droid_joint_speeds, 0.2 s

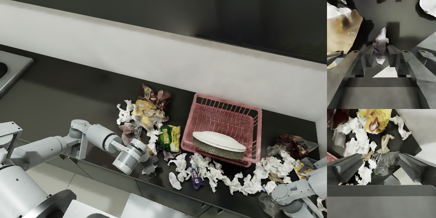R joints 141 -93 -39 -111 -51 138 -15, 399 -492 162, 0 -3 -100, -70 -71 2, 74. L joints 46 86 -20 -110 -41 107 -62, 270 154 21, 9 0 -100, -66 -75 -5, 27. Camera 15 -10 981, 53 18 -83, 33 -94 0

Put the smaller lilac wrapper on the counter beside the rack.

[0.00, 0.00, 0.00, 0.00, 0.00, 0.00, 0.00, 0.00, -0.16, 0.15, -0.16, -0.18, -0.21, 0.37, -0.17, 0.69]
